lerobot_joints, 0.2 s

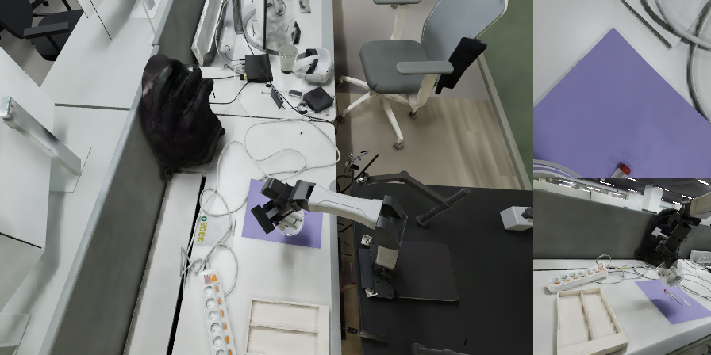R joints -21 109 91 -51 -6 -61, 391 -171 162, 38 -3 -92, 61 -75 27, 6. Camera 415 208 1155, 2 -45 -89, -100 -6 0
{"j1.pos": -21.0, "j2.pos": 108.7, "j3.pos": 91.1, "j4.pos": -51.1, "j5.pos": -6.3, "j6.pos": -61.0, "grip.pos": 9}

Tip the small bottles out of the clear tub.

{"j1.pos": -11.5, "j2.pos": 103.9, "j3.pos": 81.3, "j4.pos": -46.6, "j5.pos": 5.6, "j6.pos": -65.4, "grip.pos": 0}
